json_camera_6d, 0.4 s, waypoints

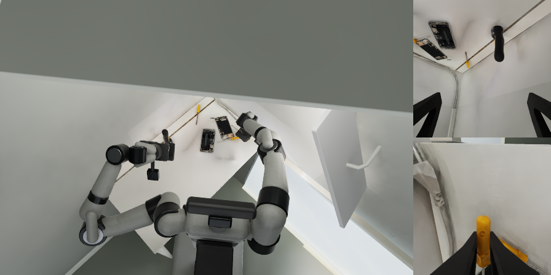R 215 -6 1359, 15 32 93, -67 73 -14, 13. L -186 46 1022, 8 -7 99, -99 -9 7, 89. Camera 1245, 2 -47 -88
{"right": {"position": [0.215, -0.006, 1.359], "rotation": [0.726, 0.604, -0.328, -0.670, 0.729, -0.142], "gripper": 0.013}, "left": {"position": [-0.186, 0.046, 1.022], "rotation": [-0.080, 0.994, 0.081, -0.994, -0.086, 0.074], "gripper": 0.089}}

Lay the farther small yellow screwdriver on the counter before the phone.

{"right": {"position": [0.078, 0.062, 1.317], "rotation": [0.907, 0.363, -0.214, -0.415, 0.857, -0.305], "gripper": 0.000}, "left": {"position": [-0.186, 0.046, 1.022], "rotation": [-0.080, 0.994, 0.081, -0.994, -0.086, 0.074], "gripper": 0.089}}
